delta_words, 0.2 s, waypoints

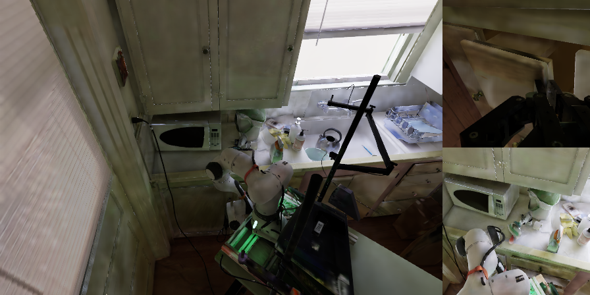R 154 1590 970, 21 70 68, 13 -71 69, 11. Camera 1197, 0 69 73, 100 0 0

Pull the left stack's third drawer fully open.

R right 4 down 21 near 40 tipnear 4 cw 2 tipright 1 open 1
